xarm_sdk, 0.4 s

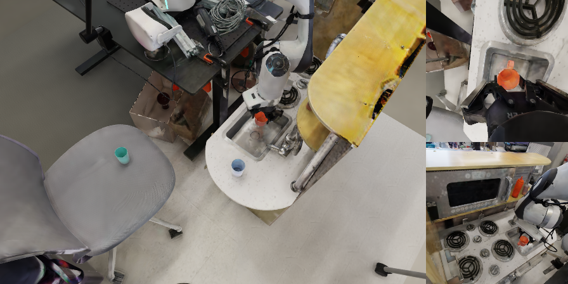R 556 -104 2, -4 10 -99, 96 27 -1, 58. Camera 802 -668 934, -30 34 -89, 74 67 0
arm.set_servo_cartesian([555.8, -103.9, 2.2, -179.2, -5.9, 105.5])
arm.set_gripper_position(564)

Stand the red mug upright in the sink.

arm.set_servo_cartesian([565.7, -103.8, -24.6, -179.9, -6.6, 104.0])
arm.set_gripper_position(180)
